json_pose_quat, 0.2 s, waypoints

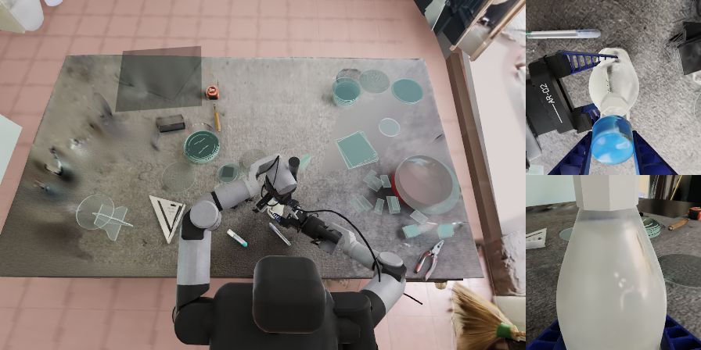R 430 -23 100, 53 84 -11, 84 -53 0, 66. L 425 -28 232, 0 0 -100, 72 69 0, 35. Camera 77 31 1325, 38 0 -93, 1 -100 0
{"right": {"position": [0.430, -0.023, 0.100], "rotation": [0.321, -0.652, -0.360, -0.585], "gripper": 0.066}, "left": {"position": [0.425, -0.028, 0.232], "rotation": [0.001, -0.394, -0.919, -0.001], "gripper": 0.035}}

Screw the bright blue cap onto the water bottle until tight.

{"right": {"position": [0.430, -0.024, 0.099], "rotation": [0.320, -0.652, -0.361, -0.585], "gripper": 0.026}, "left": {"position": [0.426, -0.026, 0.222], "rotation": [0.002, -0.393, -0.919, 0.000], "gripper": 0.000}}
